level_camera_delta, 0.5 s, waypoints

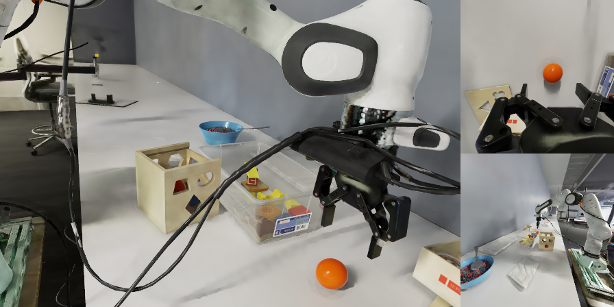R 202 290 418, -1 100 -1, -50 1 87, 88. Camera 390, 2 34 94, 100 -5 0

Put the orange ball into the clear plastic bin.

R489554510502499499500
